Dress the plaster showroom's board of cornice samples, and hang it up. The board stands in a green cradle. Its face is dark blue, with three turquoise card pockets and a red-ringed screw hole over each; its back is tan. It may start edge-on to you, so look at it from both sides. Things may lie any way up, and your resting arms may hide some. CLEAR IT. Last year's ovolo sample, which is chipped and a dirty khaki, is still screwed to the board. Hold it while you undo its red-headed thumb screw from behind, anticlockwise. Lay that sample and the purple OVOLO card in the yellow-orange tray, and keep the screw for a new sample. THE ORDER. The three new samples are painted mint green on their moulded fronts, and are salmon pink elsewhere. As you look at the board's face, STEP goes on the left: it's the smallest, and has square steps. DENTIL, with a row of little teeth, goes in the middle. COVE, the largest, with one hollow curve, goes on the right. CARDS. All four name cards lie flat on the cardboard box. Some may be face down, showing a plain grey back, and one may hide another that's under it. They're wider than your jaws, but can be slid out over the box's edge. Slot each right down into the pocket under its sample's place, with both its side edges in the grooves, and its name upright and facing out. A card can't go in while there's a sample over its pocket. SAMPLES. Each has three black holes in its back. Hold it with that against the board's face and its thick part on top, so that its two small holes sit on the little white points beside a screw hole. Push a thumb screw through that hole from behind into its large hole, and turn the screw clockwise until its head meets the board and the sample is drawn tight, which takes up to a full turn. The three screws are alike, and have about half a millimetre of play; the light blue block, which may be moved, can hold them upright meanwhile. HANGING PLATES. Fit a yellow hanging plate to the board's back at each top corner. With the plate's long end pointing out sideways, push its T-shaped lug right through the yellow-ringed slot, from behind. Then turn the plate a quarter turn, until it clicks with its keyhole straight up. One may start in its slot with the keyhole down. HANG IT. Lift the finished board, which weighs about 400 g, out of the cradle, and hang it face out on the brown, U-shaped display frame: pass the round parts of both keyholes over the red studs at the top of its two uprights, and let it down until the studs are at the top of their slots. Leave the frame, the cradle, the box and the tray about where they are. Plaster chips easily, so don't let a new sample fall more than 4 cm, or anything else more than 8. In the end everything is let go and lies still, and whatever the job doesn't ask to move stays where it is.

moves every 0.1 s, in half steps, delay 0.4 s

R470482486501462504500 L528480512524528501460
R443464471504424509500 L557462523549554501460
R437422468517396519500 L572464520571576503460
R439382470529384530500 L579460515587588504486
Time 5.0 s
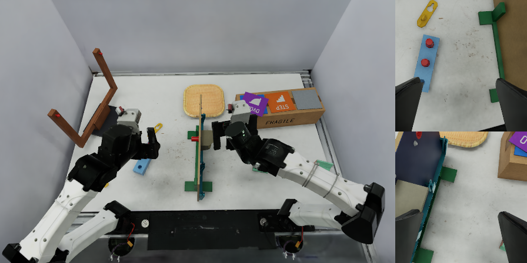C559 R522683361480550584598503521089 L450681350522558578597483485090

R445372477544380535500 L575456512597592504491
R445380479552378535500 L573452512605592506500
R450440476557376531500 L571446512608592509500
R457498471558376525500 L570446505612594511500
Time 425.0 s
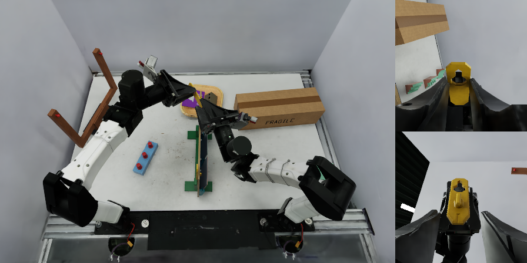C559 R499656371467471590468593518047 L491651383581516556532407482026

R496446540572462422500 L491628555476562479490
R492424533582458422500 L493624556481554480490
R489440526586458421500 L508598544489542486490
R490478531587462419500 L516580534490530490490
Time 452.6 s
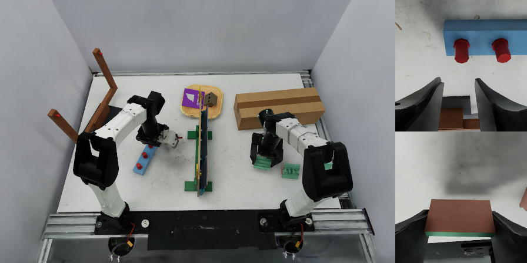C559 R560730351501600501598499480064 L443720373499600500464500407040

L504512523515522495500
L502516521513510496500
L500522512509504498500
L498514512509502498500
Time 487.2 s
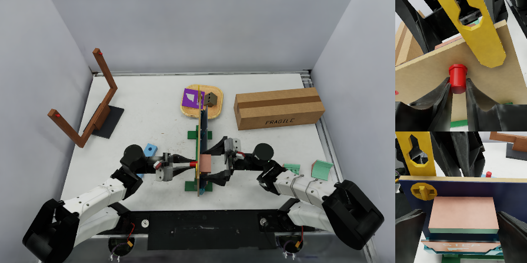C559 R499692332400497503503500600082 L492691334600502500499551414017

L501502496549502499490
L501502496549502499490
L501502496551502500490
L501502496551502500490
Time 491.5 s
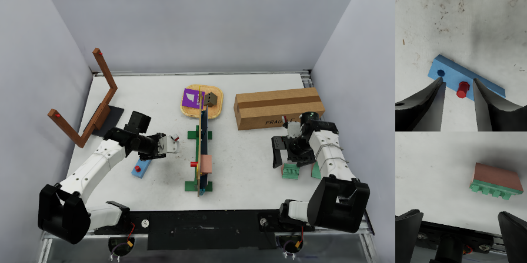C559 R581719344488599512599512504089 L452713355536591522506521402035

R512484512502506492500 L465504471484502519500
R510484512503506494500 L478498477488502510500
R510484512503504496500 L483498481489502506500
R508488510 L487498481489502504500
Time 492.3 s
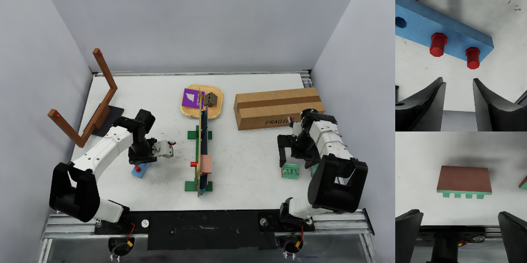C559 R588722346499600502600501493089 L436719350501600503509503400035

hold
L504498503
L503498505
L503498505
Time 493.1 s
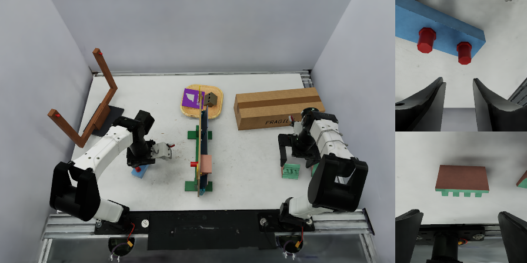C559 R589722345500600501600500492089 L434719347499600498509498400035

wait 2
R503516507502502498500 L497522495504508499500
R506534513507502497500 L490544490509516498500
R506534513507502497500 L490544490507516497500
R503546505 L491546492506512499500
R501554494 L499540506507508497500
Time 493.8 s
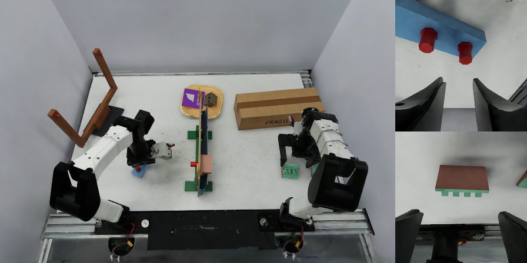C559 R589722345500600501600500492089 L435718347499600499508499400035

R500548488 L500536502506504499500
R500546488 L498538491500502500500
R501540494 L496536489498502502500
R501542494 L495538485
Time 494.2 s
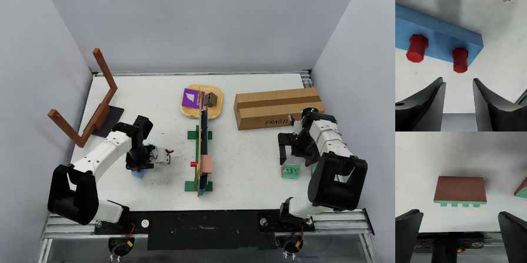C559 R589725348500600504600500492089 L433724346500600500503500400035

R500536490 L493534482493502503500
R498534487496502499500 L495526485
R499530484 L496520489
R498532479494502501500 L496516489
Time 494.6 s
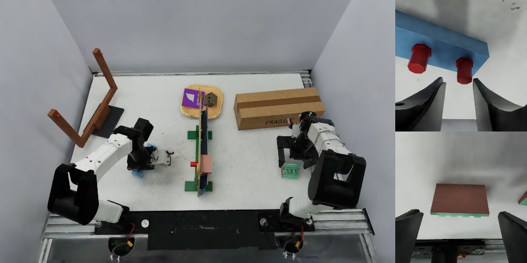C559 R589729347500600504600500491089 L433727346500600502502502400035

R497534475492502500500 L496516489
R496534477492502500500 L496516489
R496530479494500501500 L496514489
R496522481 L497510493
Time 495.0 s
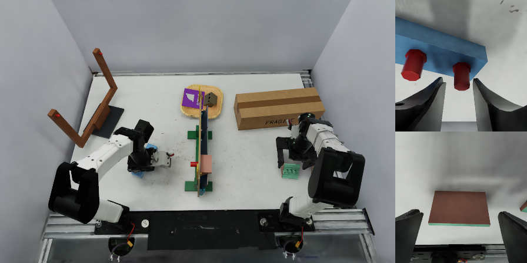C559 R589732348500600504600500491089 L433729346500600501501501400035

R497518483 L498504498
R497516483
R497516483 L500500500502500500465
R496516481 L498500498500500500465
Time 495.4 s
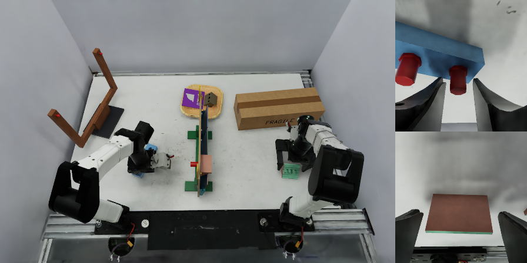C559 R589735347500600501600500491089 L433731345500600499501499400035

R497512485 L498500498500500500478
R500506492 L498498498500500500484
L498498500500500500484
L498498498500500500484
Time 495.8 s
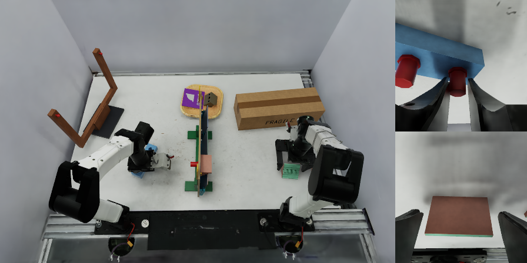C559 R589735347500600502600500491089 L433731345500600499501499400023

R500500500500500500460 L500498500
R500500498500500500460 L498498500
R500500498500500500460 L498498500
R500498498500500500460 L500498500
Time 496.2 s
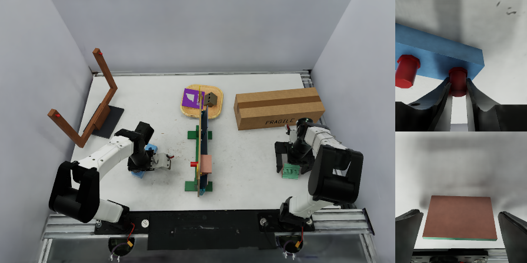C559 R589737345500600500600500491089 L433731345500600499501499400017

R500498498500500500460 L500500498
R500498498500500500460 L500498500
L500498500
L500498498
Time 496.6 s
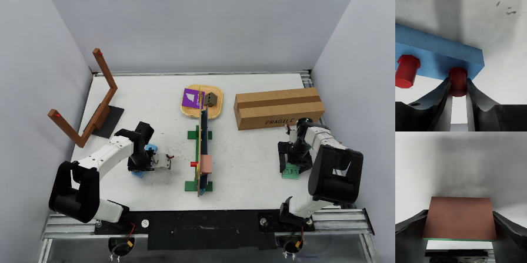C559 R589737345500600501600500491064 L433731345500600499501499400017

L500498498
L498500498
L500500500
L500500500
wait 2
R493470505502500502490 L497484493498498502490
R488440508503500505490 L494468487493498503490
R472430537516498513490 L494454487493498503490
R461428576531496520490 L496442489493500503490
R438424612548490527490 L494438487493500503490
R414420632556484535490 L493438482491500504490
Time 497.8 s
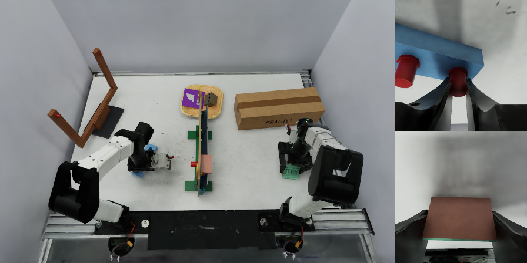C559 R589736344500600500600500490064 L433731344500600499501499400017

R399402645563480541490 L492424476489498504490
R391386652569478544490 L494408477487498502490
R387372645571474546490 L525376517505492487490
R381362634571470546490 L553354555522486470490
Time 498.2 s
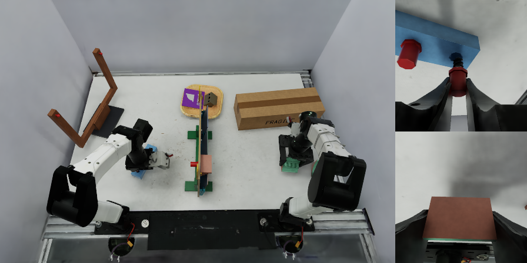C559 R586728350494599510600507493064 L432725343499600497501497400017

R375346619570466548490 L593378599535472446490
R373332612572462548490 L619418625538460428490
R365308610584454551490 L636474628529458412490
R358286611596448551490 L653502637527458401490
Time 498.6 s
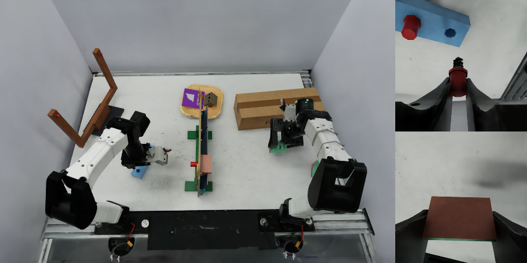C559 R573716367477591534597522507064 L433711343500600497501497400017

R341308594604436555490 L662492641530464388490
R329332575607424555490 L665478638529472379490
R325384532602414554490 L660448620527488373490
R329434490594408551490 L655422605527502369490
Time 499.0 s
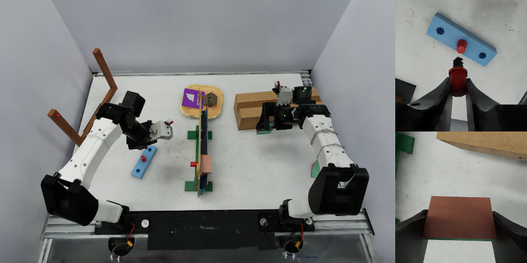C559 R558698380455573552589534530064 L446699358528595515519510402017

R345468440589404544490 L635400559523526372490
R360478410590402540490 L617386516522546376490
R382498384579410534490 L581398469520558394490
R399518369568418527490 L551416435517564410490
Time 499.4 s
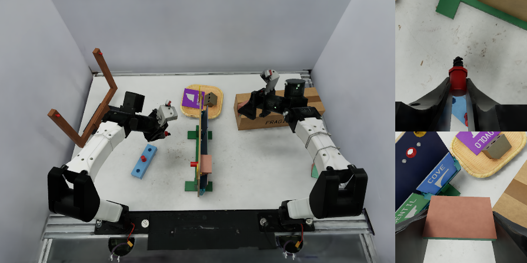C559 R536683388426536556566532567064 L465702372566569530539503408017

R407516382551432520490 L543450417511562433490
R413500412540446516490 L542476410506558450490
R440476454532466514490 L535484425506548467490
R464474475524478511490 L525482446508534479490
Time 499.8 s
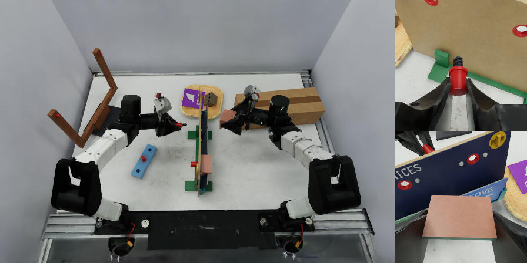C559 R518689376405510530531518593064 L478695376593527526529489405017

R486480489515488507490 L516472470512522488490
R491488492511490504490 L513470484514514492490
R491492492507492503490 L512480490511510496490
R491492492507492503490 L511486494507506497490
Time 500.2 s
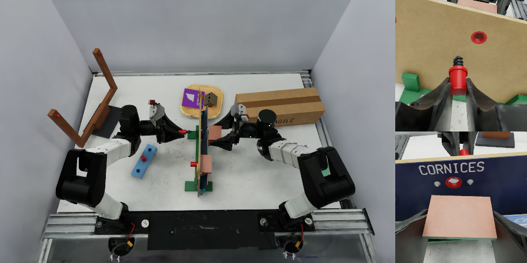C559 R507693364400501507507506600064 L482695367600505507508481402017

R491492494506492503490 L511490494507506497490
R493496495504494503490 L509490498504504499490
R494496497 L504494501
R498494500 L501498504
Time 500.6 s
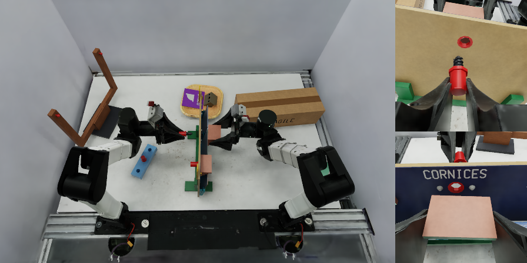C559 R506691363400499506506502600064 L482693365600502502502484401017

R498494502 L501498504
L501498504
L501498504
L501498504
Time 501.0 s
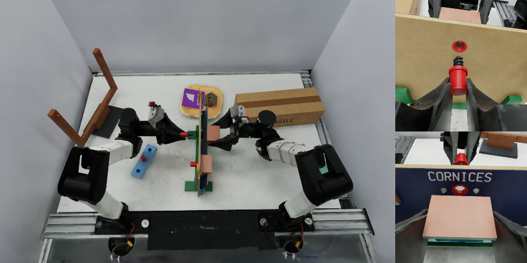C559 R506691362400498503503501600064 L484692363600501499499486401017

R501498504 L501498504
R501498504
R501498504
hold
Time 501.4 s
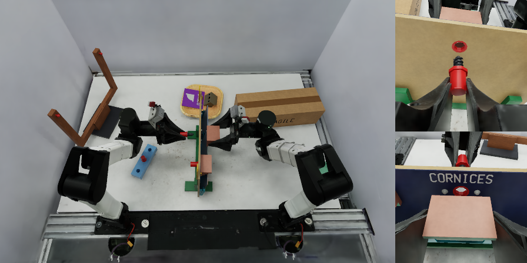C559 R505691362400498502502500600064 L484691363600501499499486401017

hold
hold
hold
hold
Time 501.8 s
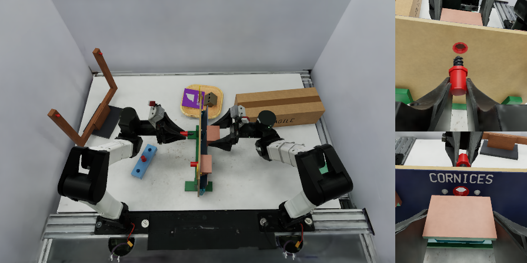C559 R505691362400498502502500600064 L484691364600501499499486401017

R493498503502502498490 L508502502
R487500504 L514502503
R483500505503504496490 L518504503502498500490
R481502502505504497490 L516502503502498500490
R483506505 L516502503
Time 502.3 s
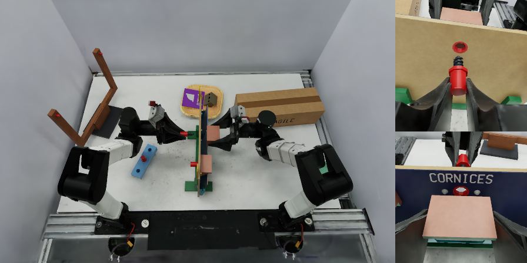C559 R505691362400498502502500600064 L484691364600501499499485401017

R483508503504502499490 L516500503502498500490
R487506504 L514500503
R491506506 L507500503
R495502507 L501500506
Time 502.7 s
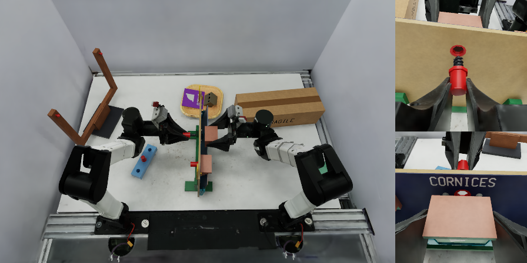C559 R503691362400499501501502600064 L486692363600501497498486401017

R495500507506504499490 L499500506
R495498507506504501490 L499500506
R495498507506504501490 L499500506
R497498506 L499500504
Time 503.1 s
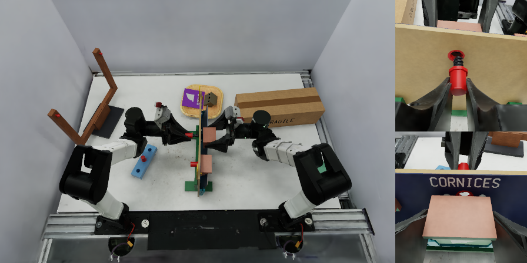C559 R502693361400500501501503600064 L488692362600502497497486401017

R499498504
R499496504
hold
hold
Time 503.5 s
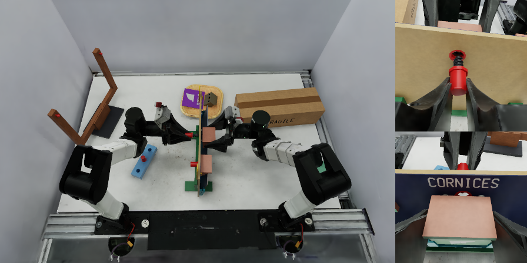C559 R501693362400500502502502600064 L488692363600502498498486401017

hold
hold
hold
L498500500500502498490
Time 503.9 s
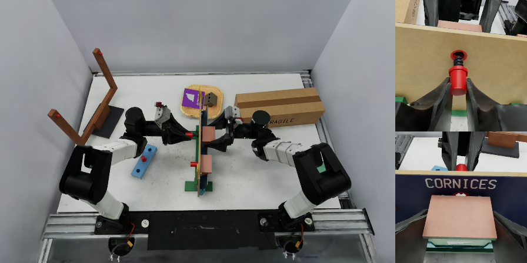C559 R501693362400500503503500600064 L488692363600502498499486401017

L498498500
L498498500
hold
L500496498
hold
